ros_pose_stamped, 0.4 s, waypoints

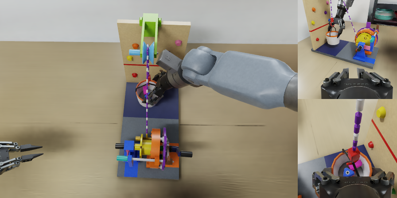R 585 8 102, 18 49 -86, 93 -36 -1, 92. L 343 331 178, 30 -84 -46, -94 -35 3, 21. Camera 152 1 913, 45 0 -90, 0 -100 0
right_pose: {position: {x: 0.5853, y: 0.0079, z: 0.1018}, orientation: {x: -0.796, y: -0.542, z: -0.220, w: 0.155}}
right_gripper: {position: 0.0924}
left_pose: {position: {x: 0.3433, y: 0.3310, z: 0.1780}, orientation: {x: 0.704, y: -0.483, z: 0.421, w: 0.307}}
left_gripper: {position: 0.0210}

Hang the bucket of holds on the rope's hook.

right_pose: {position: {x: 0.5854, y: 0.0071, z: 0.1005}, orientation: {x: -0.799, y: -0.540, z: -0.217, w: 0.150}}
right_gripper: {position: 0.1032}
left_pose: {position: {x: 0.3431, y: 0.3312, z: 0.1777}, orientation: {x: 0.704, y: -0.484, z: 0.420, w: 0.307}}
left_gripper: {position: 0.0198}
